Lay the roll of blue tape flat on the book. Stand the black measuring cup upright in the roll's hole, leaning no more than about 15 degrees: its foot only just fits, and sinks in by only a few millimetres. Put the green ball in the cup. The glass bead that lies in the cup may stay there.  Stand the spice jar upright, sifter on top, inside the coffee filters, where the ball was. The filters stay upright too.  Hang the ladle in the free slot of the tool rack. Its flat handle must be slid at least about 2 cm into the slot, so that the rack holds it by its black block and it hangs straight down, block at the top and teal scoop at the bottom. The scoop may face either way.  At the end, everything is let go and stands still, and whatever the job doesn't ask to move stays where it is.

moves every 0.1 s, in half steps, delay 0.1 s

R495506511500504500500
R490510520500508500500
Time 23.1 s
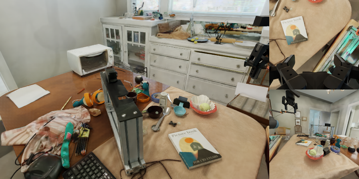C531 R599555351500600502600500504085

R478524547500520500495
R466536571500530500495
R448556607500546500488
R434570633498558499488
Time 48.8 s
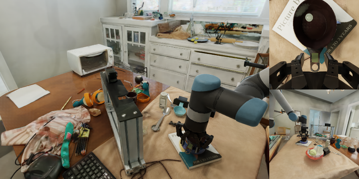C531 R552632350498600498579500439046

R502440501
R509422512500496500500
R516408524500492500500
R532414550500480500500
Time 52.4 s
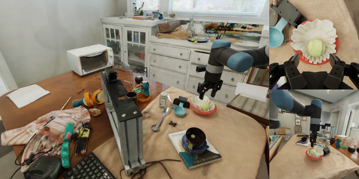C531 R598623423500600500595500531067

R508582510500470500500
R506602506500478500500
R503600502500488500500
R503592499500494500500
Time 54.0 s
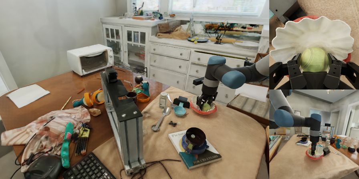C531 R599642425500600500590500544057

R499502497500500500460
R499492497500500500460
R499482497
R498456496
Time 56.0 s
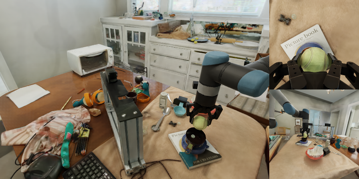C531 R567620370500600500597499475057

R477490465502514501490
R487492483502506501490
R493492493
R497492498
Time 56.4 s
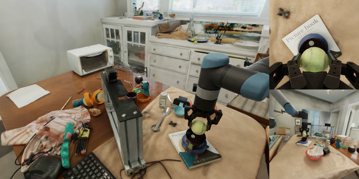C531 R564619364501600500595499468057

R497492501
R497494501
R497494501
R500496500
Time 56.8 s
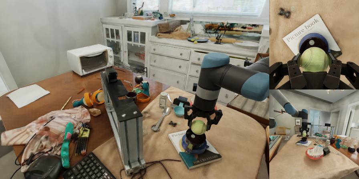C531 R564619364500600500595500468057

R500498500
hold
hold
hold
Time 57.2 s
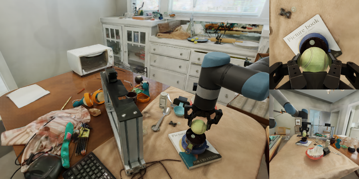C531 R564618364500600501595500468057

hold
R500510500
R500518500
R499538502
R499554502
R499560502
R497560501
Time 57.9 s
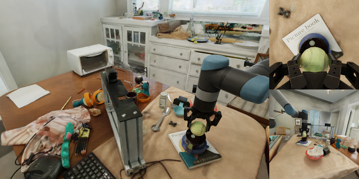C531 R564621364500600501595500468057

R500546500
R500534500
R500522500
R500514500
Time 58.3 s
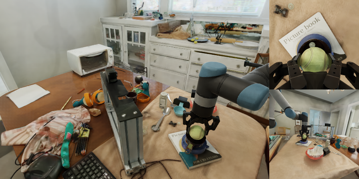C531 R563627364500600501595500468057

R500510500
R500506500
R500504500
hold
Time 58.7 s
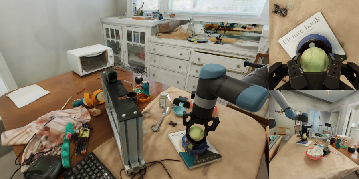C531 R563628364500600500595500468057

hold
hold
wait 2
R500498500500500500515
R500498500500500500515
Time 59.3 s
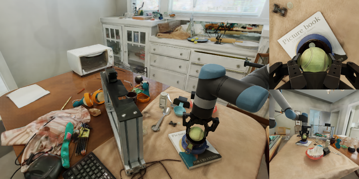C531 R564628364500600500595500468057

R500498500500500500515
R500498500500500500515
R500498500500500500515
hold
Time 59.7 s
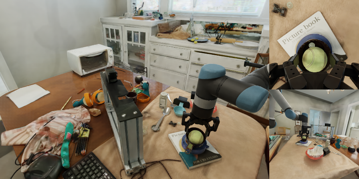C531 R564628364500600500595500468070

hold
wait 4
R499490502
R500482500
R499460502
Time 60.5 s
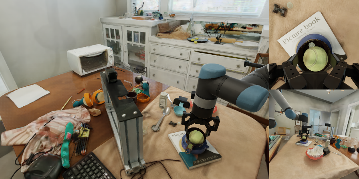C531 R564628364500600500595500468071

R498440503
R494424522
R488412539
R478420574500504500500
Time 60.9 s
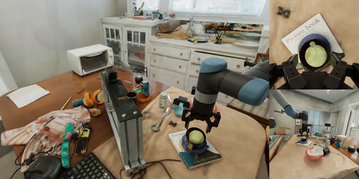C531 R563622365500600500595500468071

R471430604
R460452642500506500500
R452474670500506500500
R447490690500508500500
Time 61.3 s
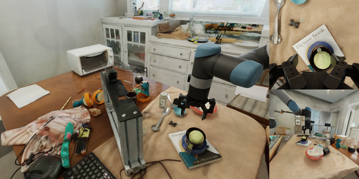C531 R560613376500600501594500467071

R444502702500508500500
R441510710500508500495
R442514713498508499495
R443516711498508499495
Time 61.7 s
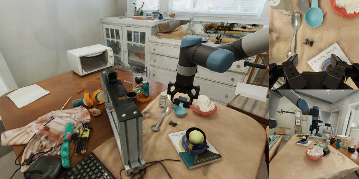C531 R552611400500600501593501464071

R443516707498508499490
R450516685498506499500
R455516665
R466514627498504499500
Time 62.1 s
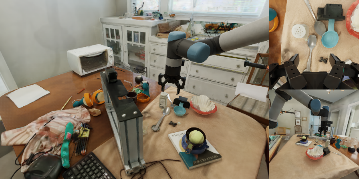C531 R545612425500600501592501461065

R475514598
R486512562498502499505
R492512535500502500505
R497512520500502500505
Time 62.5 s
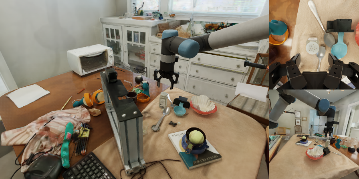C531 R542612438500600501592501460062

R499510509500502500505
R501510506
R501510503
R502510501
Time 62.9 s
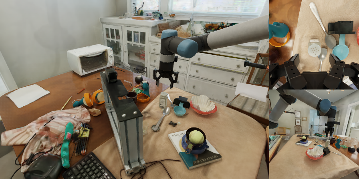C531 R541613439500600501592501460066

R502508501
R500504500
hold
hold
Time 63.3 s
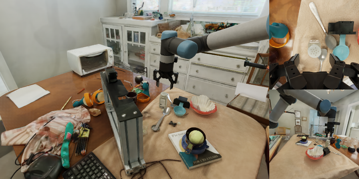C531 R541614440500600501591501459066

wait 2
R501512498497498501500
R501528498
R501560498
R500592500
R500606500
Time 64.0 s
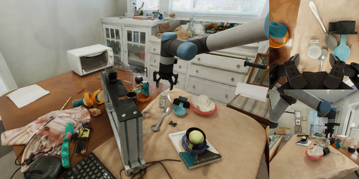C531 R541617440500600500592501460066

R501612498
R501594498
R501574498
R501552498
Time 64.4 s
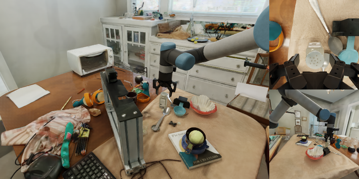C531 R541629440499600500592501460066

R501534498
R501522498
R501512498
R501508498500498500460
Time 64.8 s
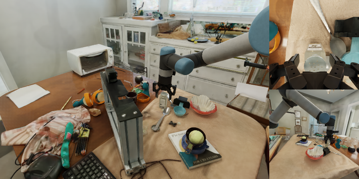C531 R541634440499600500592501460066

R501506498500498500460
R501502498500498500460
hold
R501498498500500500460
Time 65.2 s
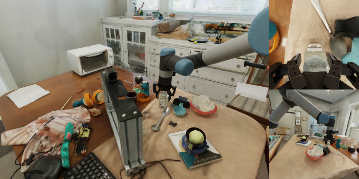C531 R541635440499600500592500461051

R500498500500500500460
R500498500500500500461
R500498500500500500461
R500490500500500500461
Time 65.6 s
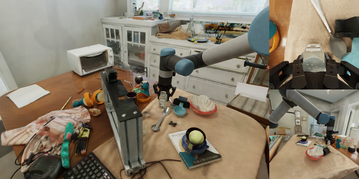C531 R541635440499600500592501461039

R500480500
R503458499
R506436499
R523408497
R538388495
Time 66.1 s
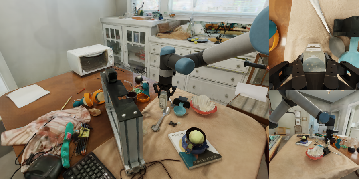C531 R542632439500600499592500461039

R570378489
R596374481
R631380475
R656388467
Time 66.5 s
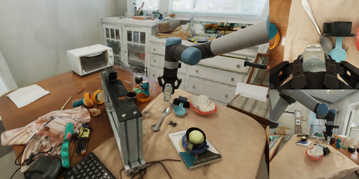C531 R549620438500600499592500461039

R674406461
R685424459502502501490
R685452459
R682476459
